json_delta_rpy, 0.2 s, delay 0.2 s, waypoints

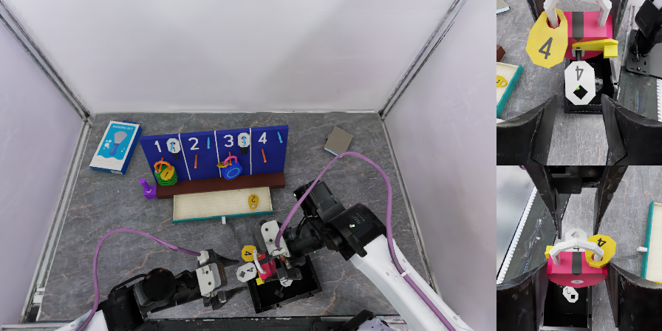R 156 -66 232, -28 82 -50, 95 30 -4, 66. L 135 -10 181, 27 -94 -21, -96 -29 5, 54. Camera 56 -23 877, 47 -2 -88, -2 -100 1

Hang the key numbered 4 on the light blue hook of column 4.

{"right": {"position": {"x": -0.6, "y": -0.3, "z": -0.9}, "rotation": {"roll": -0.4, "pitch": 0.0, "yaw": -0.3}, "grip": 0.29}, "left": {"position": {"x": 4.2, "y": -12.0, "z": 18.3}, "rotation": {"roll": -2.8, "pitch": -1.4, "yaw": -0.2}}}
